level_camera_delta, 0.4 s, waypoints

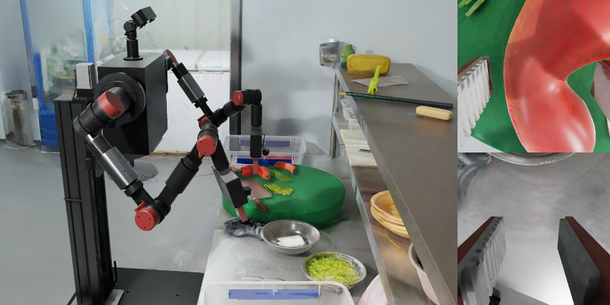R 39 731 1448, 32 94 11, 32 0 -95, 29. L 107 772 1943, 0 100 0, -5 0 -100, 53. Camera 875, 0 34 94, 100 0 0

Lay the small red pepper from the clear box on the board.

R500500500500500500499 L494455519500500500501
